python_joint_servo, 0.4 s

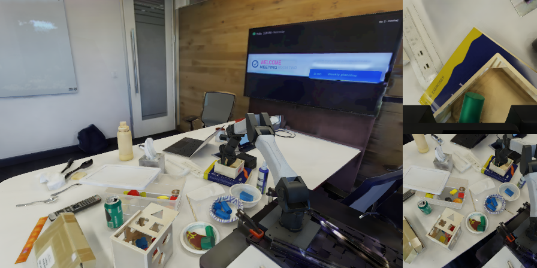R joints -33 157 129 -40 -13 2, 489 -267 85, 42 0 -91, -49 -84 -22, 30. Camera -168 566 649, 68 -66 -33, -69 -73 3
arm.servo_j([-0.572, 2.744, 2.250, -0.702, -0.231, 0.039])
arm.gripper.move(0.030)

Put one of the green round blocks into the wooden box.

arm.servo_j([-0.571, 2.758, 2.253, -0.699, -0.208, 0.061])
arm.gripper.move(0.045)
